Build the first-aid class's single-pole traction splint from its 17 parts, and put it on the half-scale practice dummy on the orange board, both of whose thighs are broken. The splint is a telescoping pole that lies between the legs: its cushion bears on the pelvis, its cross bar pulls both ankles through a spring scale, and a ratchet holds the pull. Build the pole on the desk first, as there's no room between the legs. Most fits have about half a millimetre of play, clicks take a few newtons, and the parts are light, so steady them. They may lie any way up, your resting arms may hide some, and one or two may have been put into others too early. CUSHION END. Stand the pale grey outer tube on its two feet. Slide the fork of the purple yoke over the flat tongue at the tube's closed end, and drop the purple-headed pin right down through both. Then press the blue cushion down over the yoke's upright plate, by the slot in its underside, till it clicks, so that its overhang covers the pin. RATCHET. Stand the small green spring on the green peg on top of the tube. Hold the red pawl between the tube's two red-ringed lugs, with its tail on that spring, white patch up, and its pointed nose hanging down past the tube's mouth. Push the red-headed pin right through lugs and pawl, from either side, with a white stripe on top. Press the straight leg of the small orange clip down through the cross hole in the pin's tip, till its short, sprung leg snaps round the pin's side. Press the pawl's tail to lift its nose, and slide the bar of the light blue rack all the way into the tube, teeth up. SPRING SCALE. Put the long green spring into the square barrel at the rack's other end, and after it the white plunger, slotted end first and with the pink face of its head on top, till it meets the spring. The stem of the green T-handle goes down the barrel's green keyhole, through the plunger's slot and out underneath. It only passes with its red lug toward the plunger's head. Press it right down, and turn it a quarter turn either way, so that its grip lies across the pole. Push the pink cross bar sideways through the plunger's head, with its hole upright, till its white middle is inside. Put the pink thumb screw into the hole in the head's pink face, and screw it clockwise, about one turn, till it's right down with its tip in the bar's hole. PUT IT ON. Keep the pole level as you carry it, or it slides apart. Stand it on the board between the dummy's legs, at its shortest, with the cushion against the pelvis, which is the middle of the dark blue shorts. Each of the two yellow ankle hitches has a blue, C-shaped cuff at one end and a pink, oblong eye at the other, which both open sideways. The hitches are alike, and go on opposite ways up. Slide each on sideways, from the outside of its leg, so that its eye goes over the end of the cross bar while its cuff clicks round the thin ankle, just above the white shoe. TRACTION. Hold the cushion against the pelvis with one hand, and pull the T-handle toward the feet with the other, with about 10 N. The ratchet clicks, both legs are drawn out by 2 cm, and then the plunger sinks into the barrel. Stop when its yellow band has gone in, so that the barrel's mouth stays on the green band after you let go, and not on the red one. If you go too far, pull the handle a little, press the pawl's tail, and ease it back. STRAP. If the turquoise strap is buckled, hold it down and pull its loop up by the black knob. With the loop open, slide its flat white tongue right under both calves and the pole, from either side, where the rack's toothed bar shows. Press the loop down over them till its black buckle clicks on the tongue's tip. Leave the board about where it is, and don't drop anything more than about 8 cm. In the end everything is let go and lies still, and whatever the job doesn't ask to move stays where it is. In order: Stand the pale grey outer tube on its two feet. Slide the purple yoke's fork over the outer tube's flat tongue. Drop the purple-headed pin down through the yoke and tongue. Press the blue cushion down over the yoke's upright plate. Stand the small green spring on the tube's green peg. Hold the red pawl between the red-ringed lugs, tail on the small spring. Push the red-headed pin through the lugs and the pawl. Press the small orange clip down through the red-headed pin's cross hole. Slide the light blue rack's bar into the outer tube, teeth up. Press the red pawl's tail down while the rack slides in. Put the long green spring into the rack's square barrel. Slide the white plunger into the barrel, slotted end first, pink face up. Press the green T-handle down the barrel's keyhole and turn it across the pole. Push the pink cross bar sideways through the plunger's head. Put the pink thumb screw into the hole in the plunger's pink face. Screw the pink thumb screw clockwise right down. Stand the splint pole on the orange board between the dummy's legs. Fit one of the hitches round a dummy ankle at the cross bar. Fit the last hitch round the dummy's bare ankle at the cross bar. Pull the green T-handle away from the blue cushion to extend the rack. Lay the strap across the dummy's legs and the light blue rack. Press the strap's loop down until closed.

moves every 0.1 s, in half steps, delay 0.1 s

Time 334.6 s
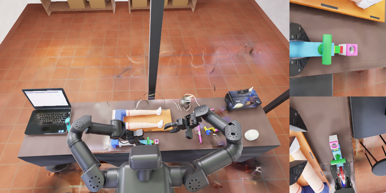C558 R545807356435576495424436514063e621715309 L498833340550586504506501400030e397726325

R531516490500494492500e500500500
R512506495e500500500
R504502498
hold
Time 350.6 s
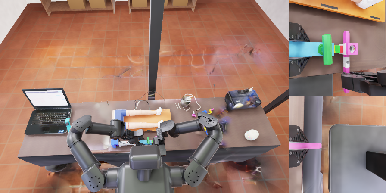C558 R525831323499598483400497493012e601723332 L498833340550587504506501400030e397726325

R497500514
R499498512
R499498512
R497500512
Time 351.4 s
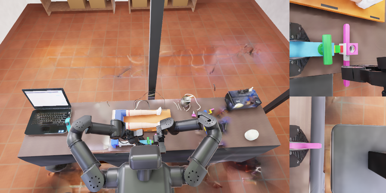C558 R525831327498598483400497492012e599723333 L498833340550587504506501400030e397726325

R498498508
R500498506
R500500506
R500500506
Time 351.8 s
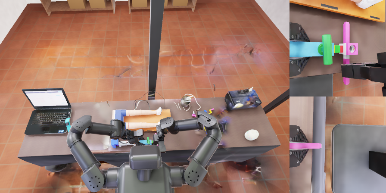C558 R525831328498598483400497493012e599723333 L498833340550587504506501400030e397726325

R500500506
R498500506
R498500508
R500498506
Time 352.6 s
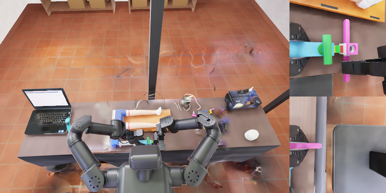C558 R525831330498598483400497493012e598723333 L498833340550587504506501400030e397726325

hold
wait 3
R500500502
R500500504
hold
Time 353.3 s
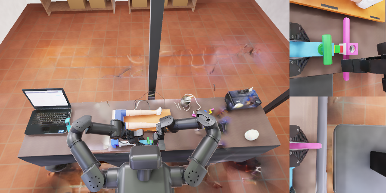C558 R524831331499599483400497493012e598723333 L498833340550587504506501400030e397726325

hold
hold
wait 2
R500500498500500500514
R500500500500500500509
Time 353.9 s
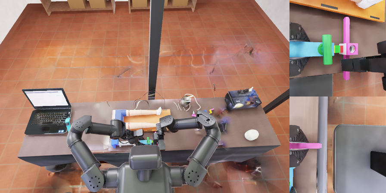C558 R524831331499599483400497493013e598723333 L498833340550587504506501400030e397726325

R500500500500500500507
hold
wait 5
R500486502
R500470504
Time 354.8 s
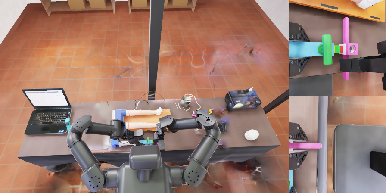C558 R524830331499598482400498493020e598722333 L498833340550587504506501400030e397726325

R499446510
R499432512
R497420512502500500535
R498414508502500500535
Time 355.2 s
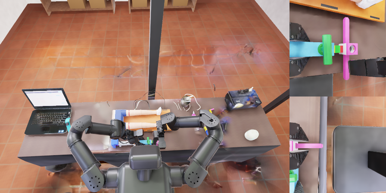C558 R524818331499598482400498493027e600718331 L498833340550587504506501400030e397726325

R498446508502500502527
R500480508504500502511
hold
hold
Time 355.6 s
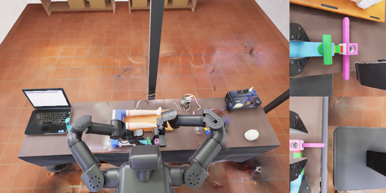C558 R524811332499599483400497492054e602714329 L498833340550587504506501400030e397726325

hold
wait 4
R525508517504502500500e517502487
R581524551512504501500e554508457
R629536563516506501500e580514430
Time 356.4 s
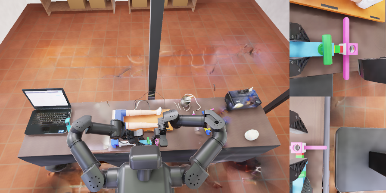C558 R531813337498599488400497492054e606715326 L498833340550587504506501400030e397726325

R616532544512508499500e568514436
R557514517504504498500e532508468
R512502503
hold
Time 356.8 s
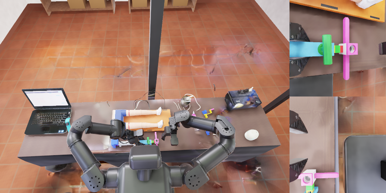C558 R545817343499600493400498495055e615716318 L498833340550587504506501400030e397726325

hold
hold
R503502510504502500500e502502496
R512508535510506503500e506502492
R524514567518510507500e513504487
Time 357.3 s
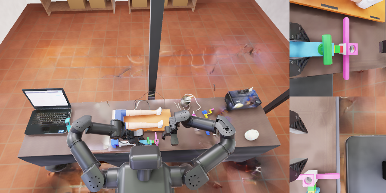C558 R546818345498600496400497496055e616717317 L498833340550587504506501400030e397726325

R547520601524514507500e517506481
R568522620530516506500e519508477
R591520629534516504500e522508471
R611516630534514502500e524510467
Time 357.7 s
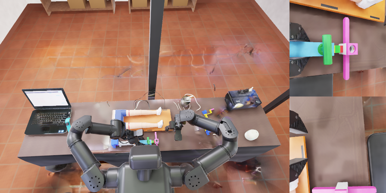C558 R558822369493598518400493504055e619718312 L498833340550587504506501400030e397726325

R631514623534512500500e524512465
R644512608532512498500e524514465
R652512584526510495500e522514465
R647510564522506493500e520514467
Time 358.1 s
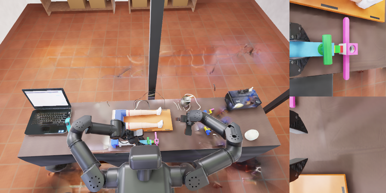C558 R586825392496591541401492508055e623721306 L498833340550587504506501400030e397726325

R636510543519504491500e516514471
R615510524512502493500e513512475
R587508513508502494500e509510482
R554504507e505506490
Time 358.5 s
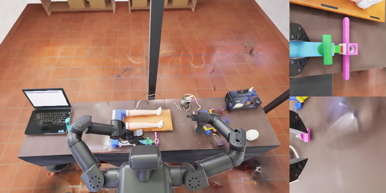C558 R609827399501587550400497509055e626723301 L498833340550587504506501400030e397726325

R522500503e502502496
R506500500
hold
hold
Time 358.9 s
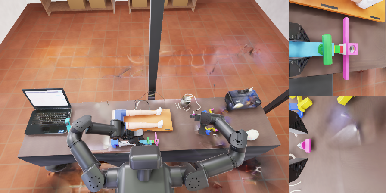C558 R612827399502586551400497509055e626724301 L498833340550587504506501400030e397726325

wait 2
R502508506500500498493
R503516514500502496493
R499520516500502498494
R499522512
R502520508
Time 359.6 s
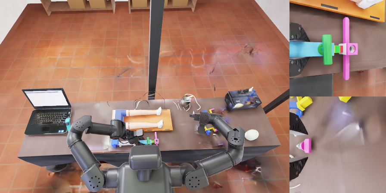C558 R612830402503586551401498510048e625723304 L498833340550587504506501400030e397726325

R502518508
R502518508
R500516506
R500514504
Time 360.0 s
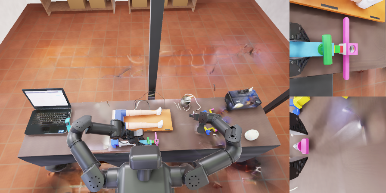C558 R613833404504586551401498510048e623723307 L498833340550587504506501400030e397726325

R500512506
R500510506
R498508504
R498504504
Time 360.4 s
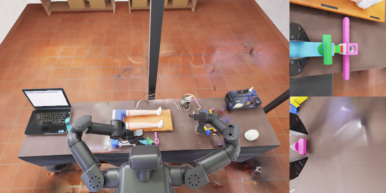C558 R613835404504586551401498510048e622724309 L498833340550587504506501400030e397726325

R498502504500500500485
R498500504500500500485
R498500502500500500488
R498498502500500500495
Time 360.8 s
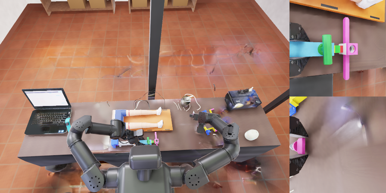C558 R613836405504586551401498511036e622724309 L498833340550587504506501400030e397726325

hold
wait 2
R500500500500500500488
hold
hold
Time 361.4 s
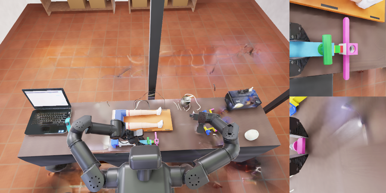C558 R613836405504586551401498510036e622724310 L498833340550587504506501400030e397726325

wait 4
R500494500
R500490500
R500478500
R500468498
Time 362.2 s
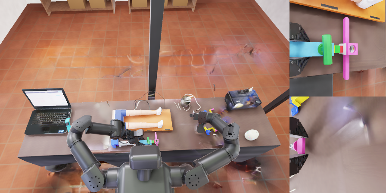C558 R613834405504586550401499510036e622723309 L498833340550587504506501400030e397726325

R500476502
R500490502
hold
hold
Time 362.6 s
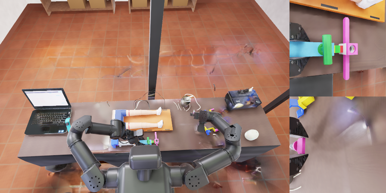C558 R613830405504586551401498511036e623722307 L498833340550587504506501400030e397726325

hold
R500500496500502502490e502500496
R498494492500510506490e507500488
R499488484499520512490e511500479
R493482478497528518490e516502471
R488480469495534524490e518504465
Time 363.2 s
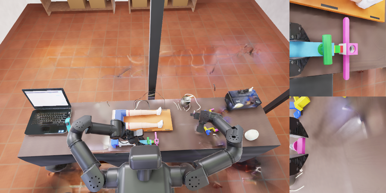C558 R612828402504587549403491523036e625723304 L498833340550587504506501400030e397726325

R474478461492538530490e520506459
R465478452488540533490e520512455
R449476447484538537490e518518455
R433474446482534539490e516522455
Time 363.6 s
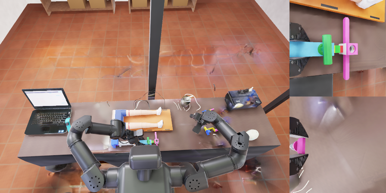C558 R604824392496592540418474551036e628725296 L498833340550587504506501400030e397726325

R419472443480530541490e514526459
R409468443478524543490e512530463
R407464447478518541490e508532468
R412462453480512537490e505528474
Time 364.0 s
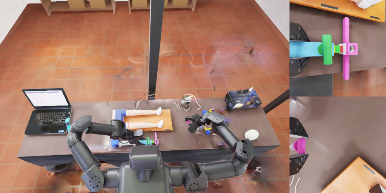C558 R586818380475593527439463570036e631730288 L498833340550587504506501400030e397726325

R422466458482508531490e503524480
R442474467487504523490e501522486
R463480482493502516490e500516492
R484490495498500506490e500506498
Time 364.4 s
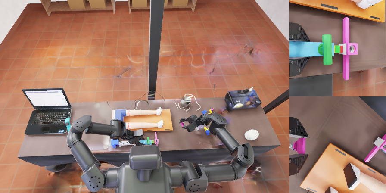C558 R574812373460589519448460576036e631734285 L498833340550587504506501400030e397726325

R496498500
hold
hold
hold
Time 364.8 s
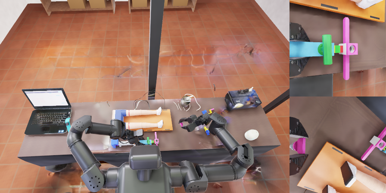C558 R574812373459589519448461576036e631735285 L498833340550587504506501400030e397726325

hold
R486500495500502506490e500504498
R451500483495504518490e500508494
R406504465490510534490e501514490
R374500451485516547490e501516482
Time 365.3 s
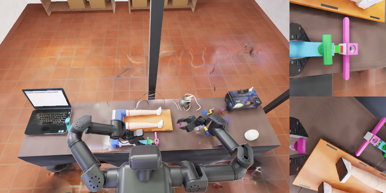C558 R564811371449584519456456578036e632736283 L498833340550587504506501400030e397726325

R361496434477524555490e501516476
R366492429471530554490e504516472
R378492423465536552490e504512468
R396494424459540548490e502508466
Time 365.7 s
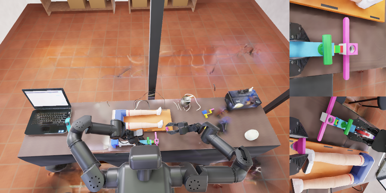C558 R536808359423561521493461592036e632738279 L498833340550587504506501400030e397726325

R420502424456540540490e502504466
R440508429456538530490e502500468
R457514436461532520490e502496472
R471514446469522512490e501496480
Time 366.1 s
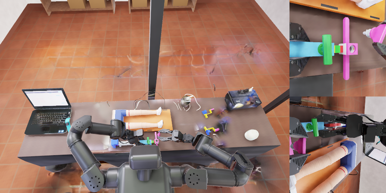C558 R523808347417549527526491596036e632739273 L498833340550587504506501400030e397726325

R484510463480514507490e501496486
R495504484492506504490e500498492
R500500494
hold
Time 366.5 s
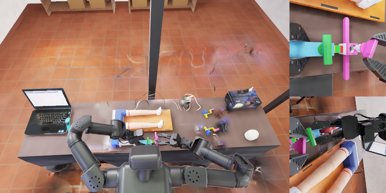C558 R521809343417549528532500595036e633738271 L498833340550587504506501400030e397726325

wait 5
R500502500
R500504500498498498490
R500506500
R500504502
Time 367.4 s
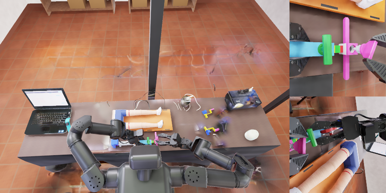C558 R522810342418550527531501595036e633738271 L498833340550587504506501400030e397726325

R500504502
R500506502
R502506502498500500490
R502506500
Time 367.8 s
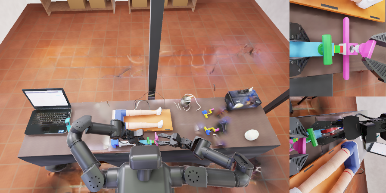C558 R522811343418550527531501595036e633738272 L498833340550587504506501400030e397726325

R502506500
R500508500498500498490
R500508500
R500504500
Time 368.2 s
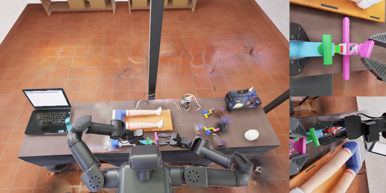C558 R522812343418551526531501595036e633738273 L498833340550587504506501400030e397726325

R500504502
R500506502
R500506500
R500506500
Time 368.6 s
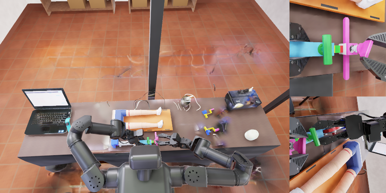C558 R522812343418551526531501595036e632738274 L498833340550587504506501400030e397726325

R500508500
R500508500
R500508500
R500506500
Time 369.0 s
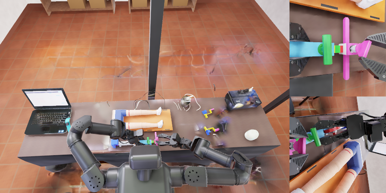C558 R522813343418551526531501595036e632737275 L498833340550587504506501400030e397726325

R500508500
R500508500
R502508500
R502506500
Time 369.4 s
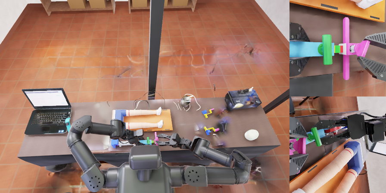C558 R522814343418551526531501595036e632737276 L498833340550587504506501400030e397726325

R500504500
R500506500
R500506500
R500508500
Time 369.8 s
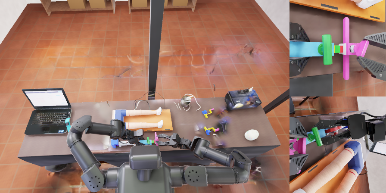C558 R522815343418551526531501595036e632737277 L498833340550587504506501400030e397726325

R500508500
R500508498
R502510498
R502512498
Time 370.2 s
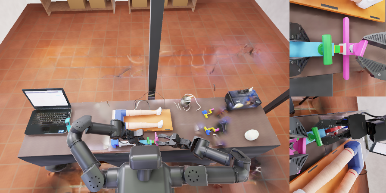C558 R521815343418550526531501595036e632737278 L498833340550587504506501400030e397726325

R500500500500500500490
R500500500
hold
hold
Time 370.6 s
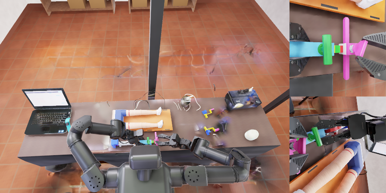C558 R521815343418550526531501595036e632737278 L498833340550587504506501400030e397726325

hold
R502500500
R504498500
R504498500
R502494500500498500490
R502494500
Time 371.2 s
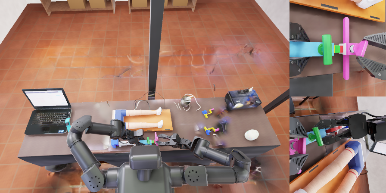C558 R522815343418551525530502595036e632737277 L498833340550587504506501400030e397726325

R502496502
hold
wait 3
R500502502
R500504500500500502490
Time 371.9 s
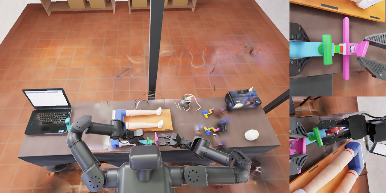C558 R522815343417550526530501595036e632737277 L498833340550587504506501400030e397726325

R498508498
R500508498
R500508498
R500508498
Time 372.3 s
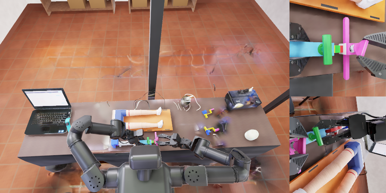C558 R522815343417550526530501595036e632737278 L498833340550587504506501400030e397726325

R500510498
R500500500
R500500500500500500490
hold
